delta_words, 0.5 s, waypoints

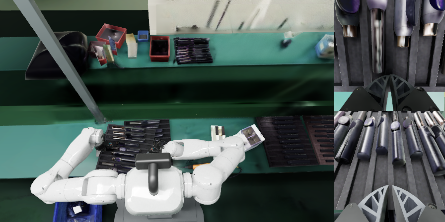R -99 1300 355, -69 72 8, 12 0 99, 6. L -387 1300 390, 0 100 0, -12 0 -99, 6. Camera 1381, 1 89 46, 100 -2 0

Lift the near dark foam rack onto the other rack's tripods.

R right 75 down 4 away 59 ccw 6 tipright 1 close 6 L right 73 away 29 ccw 6 close 6
